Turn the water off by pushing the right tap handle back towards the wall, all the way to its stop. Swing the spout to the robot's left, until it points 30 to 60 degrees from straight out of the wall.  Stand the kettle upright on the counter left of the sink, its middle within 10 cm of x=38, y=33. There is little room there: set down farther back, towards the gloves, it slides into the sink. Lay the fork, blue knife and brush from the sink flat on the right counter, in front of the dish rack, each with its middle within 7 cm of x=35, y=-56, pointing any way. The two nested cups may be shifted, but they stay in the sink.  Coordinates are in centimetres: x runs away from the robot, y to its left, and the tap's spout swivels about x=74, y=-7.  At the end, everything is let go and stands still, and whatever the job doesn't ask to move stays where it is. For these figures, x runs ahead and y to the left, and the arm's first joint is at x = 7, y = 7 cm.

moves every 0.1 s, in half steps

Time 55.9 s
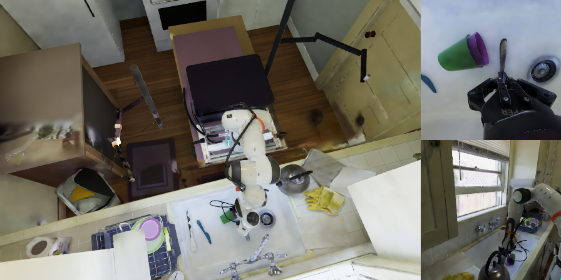C570 R554926263500600500599501516010e546761306

R500414508
R500426508
R500438510
R500462508
R502480508
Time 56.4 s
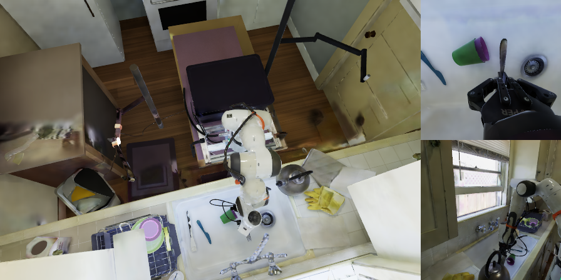C570 R554913263499600500599501516010e545749312

R501492506
hold
hold
hold
hold
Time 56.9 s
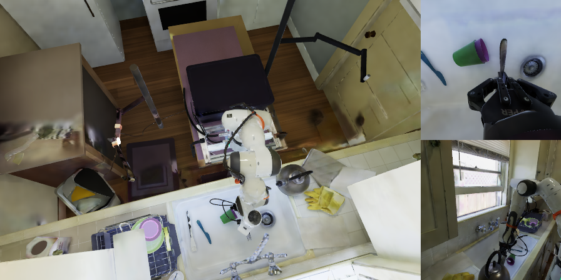C570 R554913264500600500599500516010e544748312

hold
hold
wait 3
R492496502498506499490
R483490506497510497490
R466480514494520493490
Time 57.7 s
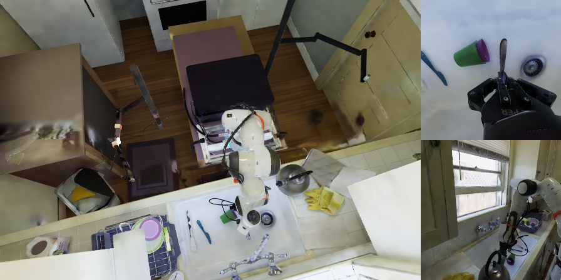C570 R552912264500600500599500514010e542748313

R455472519492528492490
R441462527491536488490
R434454532490542484490
R451462526491534488490
R447460529490536486490
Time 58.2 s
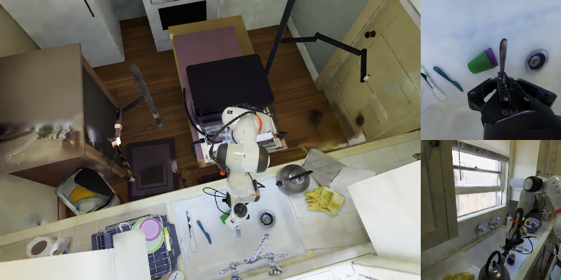C570 R541907269507600494600493495010e530743318

R447458529490538486490
R459464524491534488490
R449460527491538488490
R441456529488540486490
R454462523491536488490
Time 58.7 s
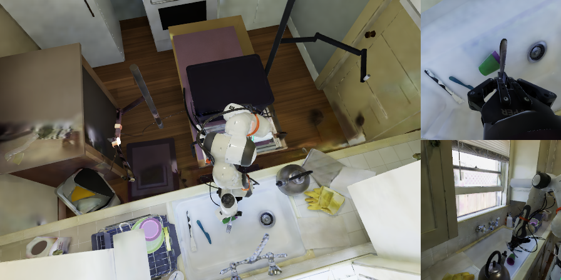C570 R530900274513598487596484476010e517738327

R444458526491538488490
R441456527490540486490
R453462520491536488490
R446460523491538488490
R440458525488540486490
